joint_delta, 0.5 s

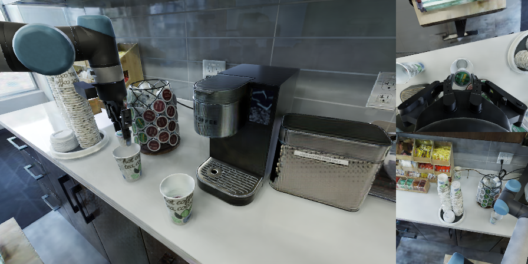R joints -203 -97 105 -97 -90 167, 454 -41 183, 0 1 -100, 17 98 1, 44. Camera 169 -544 457, 71 52 -48, 58 -81 -3

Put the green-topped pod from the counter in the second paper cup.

R500501529469499500476
